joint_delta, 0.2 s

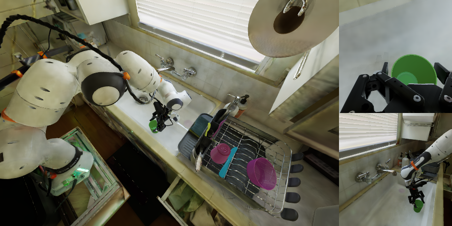R joints -18 51 2 -95 7 100 8, 439 -85 73, -65 35 -67, 47 88 0, 88. Camera 198 -474 837, 44 40 -81, 67 -74 0

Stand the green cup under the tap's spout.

R499507500509501493499460
